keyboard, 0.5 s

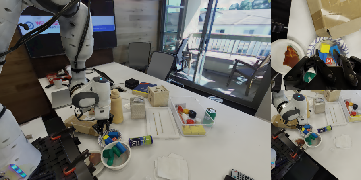R -197 570 577, -10 99 6, 58 1 82, 45. Camera 655, -1 46 89, 100 2 0

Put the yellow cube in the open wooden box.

> a1 f6 w5 i7 q11 j12 x1
